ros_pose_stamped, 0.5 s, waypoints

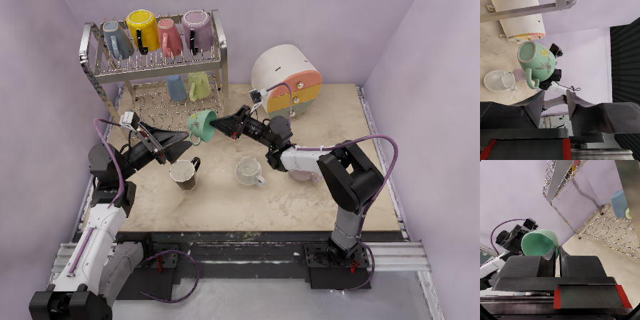R 356 82 257, 40 88 24, 72 -15 -68, 6. L 253 155 316, 67 -74 6, -12 -3 99, 48. Camera -114 10 858, 49 -1 -87, 0 -100 1
right_pose: {position: {x: 0.3559, y: 0.0820, z: 0.2569}, orientation: {x: -0.608, y: -0.113, z: -0.453, w: 0.643}}
right_gripper: {position: 0.0057}
left_pose: {position: {x: 0.2529, y: 0.1549, z: 0.3159}, orientation: {x: 0.652, y: 0.213, z: 0.300, w: 0.663}}
left_gripper: {position: 0.0484}

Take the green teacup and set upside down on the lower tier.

right_pose: {position: {x: 0.3458, y: 0.0676, z: 0.3101}, orientation: {x: -0.535, y: -0.107, z: -0.476, w: 0.690}}
right_gripper: {position: 0.0000}
left_pose: {position: {x: 0.2457, y: 0.1463, z: 0.3308}, orientation: {x: 0.637, y: 0.240, z: 0.267, w: 0.682}}
left_gripper: {position: 0.0483}
